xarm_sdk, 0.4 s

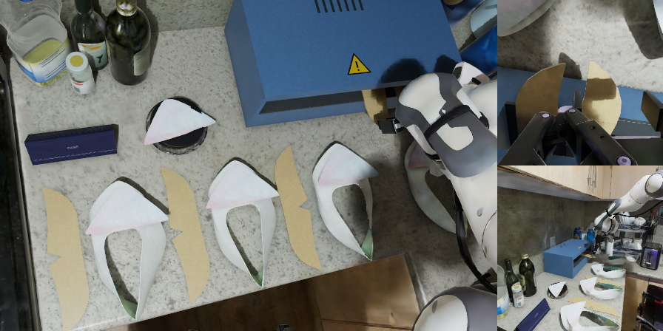R 642 -324 129, 29 7 -95, -33 94 -4, 62. Camera 301 203 953, 27 -23 -94, -6 -97 22
arm.set_servo_cartesian([642.2, -324.2, 128.9, -177.8, 17.2, -159.9])
arm.set_gripper_position(603)

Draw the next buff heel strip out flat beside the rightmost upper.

arm.set_servo_cartesian([658.4, -322.9, 78.1, -177.8, 17.3, -160.2])
arm.set_gripper_position(600)
